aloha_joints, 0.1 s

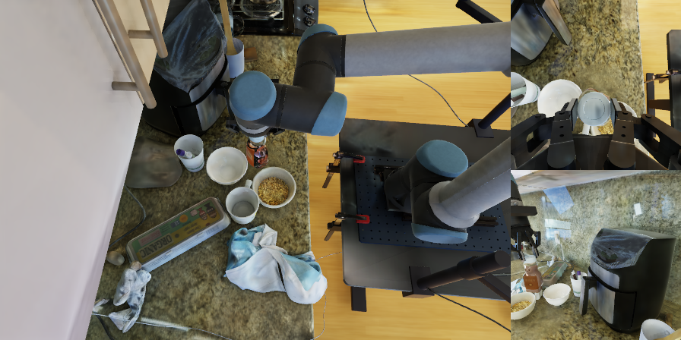R joints -186 -91 106 -106 -112 83, 480 -11 270, -1 -37 -93, -100 0 1, 37. Camera 452 443 949, 3 -45 -89, -100 -7 0
[-3.251, -1.592, 1.842, -1.856, -1.953, 1.451, 0.44]

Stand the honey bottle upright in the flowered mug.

[-3.105, -1.516, 1.756, -1.795, -1.955, 1.609, 0.01]
